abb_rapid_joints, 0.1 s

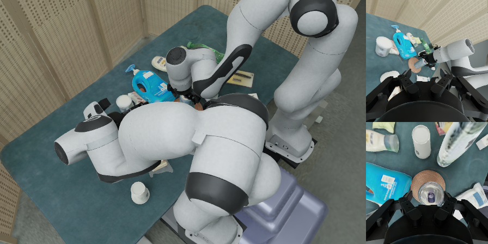R joints -14 6 44 -146 -26 144 80, 387 -48 101, 5 -19 -98, -96 -29 1, 85. L joints 2 -18 21 -152 -56 103 30, 378 193 281, 12 -89 -45, -45 -45 77, 85. Camera -111 491 1121, 35 -38 -86, -72 -70 1
T_ROB_R: MoveAbsJ [-14.2,5.5,44.4,-145.8,-25.6,143.7,79.9], vmax, fine, tool0;
T_ROB_R: g_MoveTo 84.7;
T_ROB_L: MoveAbsJ [2.0,-17.6,21.1,-152.2,-56.5,103.3,29.8], vmax, fine, tool0;
T_ROB_L: g_MoveTo 84.9;

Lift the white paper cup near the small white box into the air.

T_ROB_R: MoveAbsJ [-13.5,-5.8,46.6,-146.5,-10.5,139.1,62.0], vmax, fine, tool0;
T_ROB_R: g_MoveTo 84.9;
T_ROB_L: MoveAbsJ [2.2,-15.7,23.0,-155.0,-64.6,101.8,27.9], vmax, fine, tool0;
